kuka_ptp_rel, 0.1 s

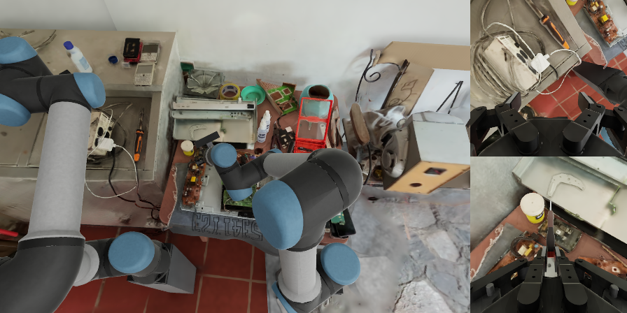R joints -145 -70 125 -178 -89 1, 404 134 97, 43 31 -85, 56 -83 -2, 10. L joints -170 -107 101 -83 -90 52, 332 504 378, -1 0 -100, -67 -74 1, 85. Camera -135 -11 1067, 49 3 -87, 5 -100 0

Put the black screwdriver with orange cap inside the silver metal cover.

R: PTP_REL {A1 -2.80, A2 0.90, A3 -0.38, A4 -0.10, A5 2.44, A6 -3.54}
R: GRIP(0.2)
